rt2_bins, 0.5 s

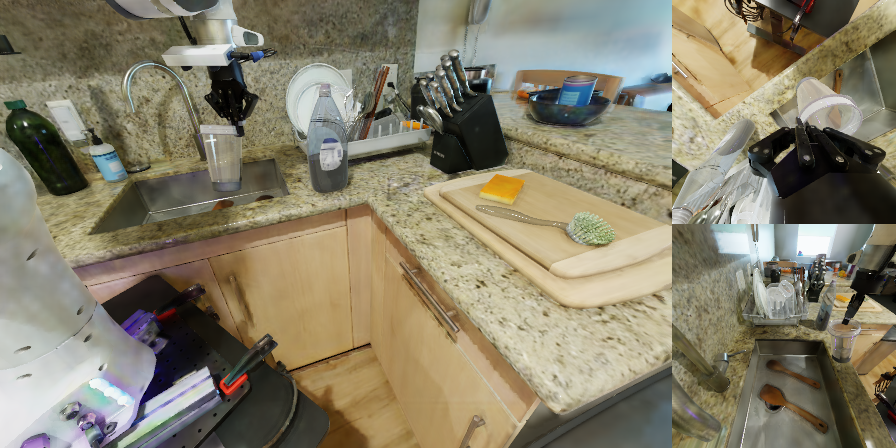R 456 176 351, -1 5 -100, -33 94 5, 6. Camera 53 -431 516, 65 53 -55, 59 -80 -7

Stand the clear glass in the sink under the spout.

0 120 185 113 134 120 153 255
